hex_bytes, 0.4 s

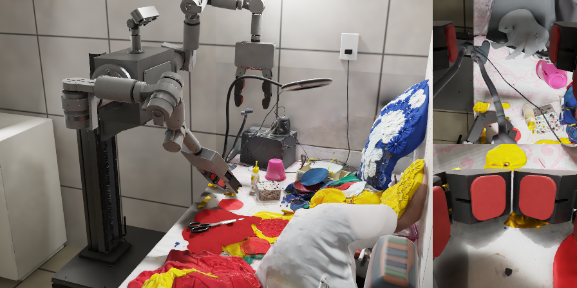R 54 884 1861, 44 78 45, 72 -1 -69, 1. L 168 601 2187, -2 100 -3, 95 1 -31, 106. Camera 890, 0 34 94, 100 0 0

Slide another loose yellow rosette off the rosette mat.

7F277979B8597EC78CFFF800800800800800800000
